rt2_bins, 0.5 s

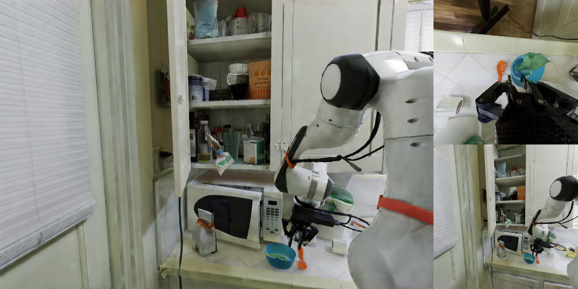R 431 -234 80, 13 14 -98, 66 73 19, 32. Camera -71 434 560, 85 -52 -10, -53 -85 -1

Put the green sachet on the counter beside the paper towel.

0 148 157 127 105 144 80 164
